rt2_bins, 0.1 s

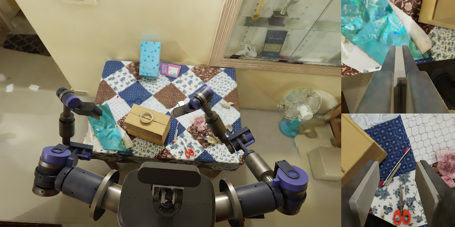R 489 -38 294, 34 18 -92, 45 -89 -1, 31. L 422 452 278, 11 -22 -97, -10 -97 21, 0. Camera -133 -1 1391, 49 2 -87, 7 -100 2

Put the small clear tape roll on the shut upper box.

0 127 123 128 126 131 125 169 128 128 128 128 128 128 255
